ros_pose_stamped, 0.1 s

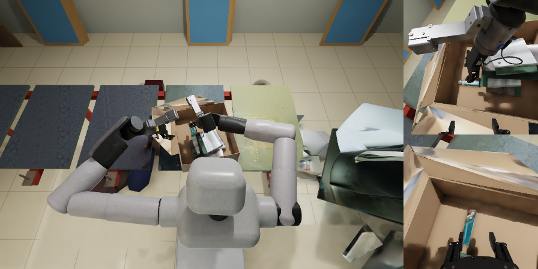R 510 94 93, 49 23 -84, 43 -90 0, 46. L 414 219 185, 43 -42 -80, -89 -36 -29, 70. Camera -112 46 1099, 48 1 -88, 1 -100 -1
right_pose: {position: {x: 0.5102, y: 0.0943, z: 0.0929}, orientation: {x: -0.936, y: -0.212, z: -0.275, w: 0.062}}
right_gripper: {position: 0.0464}
left_pose: {position: {x: 0.4142, y: 0.2192, z: 0.1847}, orientation: {x: 0.763, y: -0.562, z: 0.316, w: 0.045}}
left_gripper: {position: 0.0697}

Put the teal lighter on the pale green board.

right_pose: {position: {x: 0.5119, y: 0.1040, z: 0.0844}, orientation: {x: -0.940, y: -0.191, z: -0.277, w: 0.055}}
right_gripper: {position: 0.0463}
left_pose: {position: {x: 0.4143, y: 0.2193, z: 0.1847}, orientation: {x: 0.762, y: -0.563, z: 0.317, w: 0.045}}
left_gripper: {position: 0.0703}
